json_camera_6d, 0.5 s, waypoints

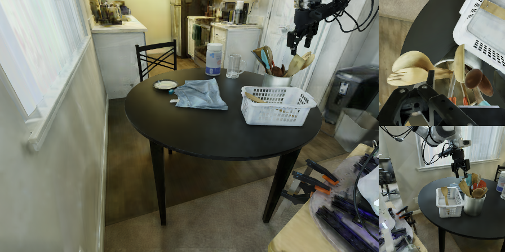R 473 -323 809, 25 70 67, -85 49 -19, 75. Camera 469, 1 -83 -56
{"arm": {"position": [0.473, -0.323, 0.809], "rotation": [0.459, 0.520, -0.720, -0.852, 0.488, -0.190], "gripper": 0.075}}

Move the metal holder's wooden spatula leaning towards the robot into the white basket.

{"arm": {"position": [0.482, -0.287, 0.843], "rotation": [0.455, 0.519, -0.724, -0.855, 0.482, -0.192], "gripper": 0.005}}
